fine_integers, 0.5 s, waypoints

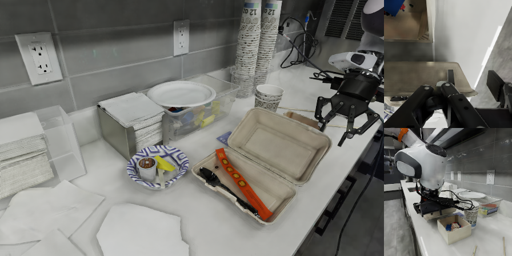R 355 -72 103, 12 52 -84, -97 23 1, 46. Camera 405 528 422, 44 -72 -53, -84 -54 4
35465,-7181,10348,-16528,20856,4867,4645

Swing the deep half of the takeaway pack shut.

41911,-9223,10137,-16452,20908,4800,4645
